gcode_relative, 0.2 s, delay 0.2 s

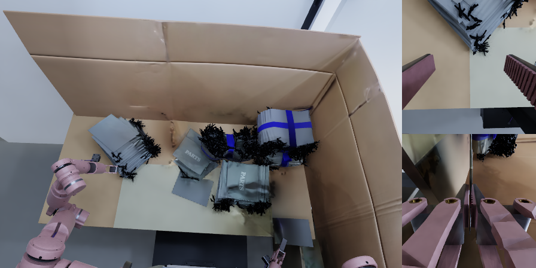R 146 -353 79, 85 -49 -21, 19 -10 98, 2. L 386 432 229, 28 -3 -96, -2 -100 2, 81. Camera 73 21 1264, 44 1 -90, 6 -100 1

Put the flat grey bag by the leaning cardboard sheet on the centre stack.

T1 G91 G1 X22.0 Y40.0 Z22.1 A-1.4 B-2.7 C6.3 S0.0
